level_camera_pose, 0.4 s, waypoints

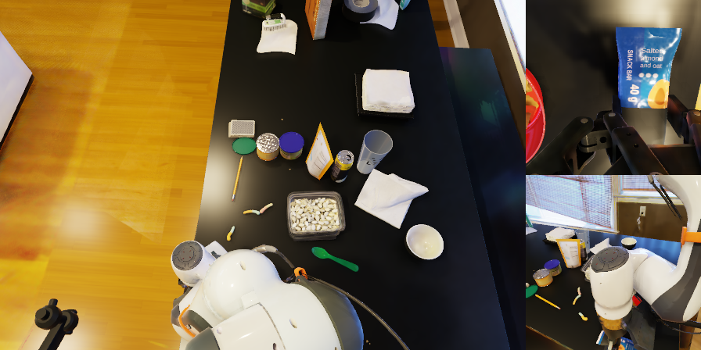R -168 1102 187, -1 100 -2, -100 -1 -1, 45. Camera 1138, 0 89 46, 100 0 0
R458776297499600498400499499045

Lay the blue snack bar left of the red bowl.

R458779296500600500400500500045
